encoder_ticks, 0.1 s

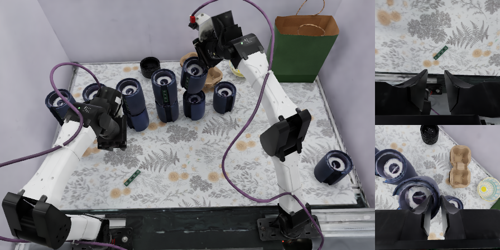R joints 23 126 142 -55 -12 -13, 505 -61 285, 63 48 -61, 65 -76 7, 16. L joints -19 78 76 -69 -7 -17, 248 231 186, 35 1 -94, -1 -100 -1, 34. Camera -178 11 952, 54 -1 -84, -6 -100 -3
2309,3477,3662,1427,1910,1899,16,1834,2937,2912,1263,1972,1855,34

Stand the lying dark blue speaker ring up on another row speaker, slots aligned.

2309,3477,3660,1423,1911,1899,0,1834,2937,2912,1263,1972,1855,34
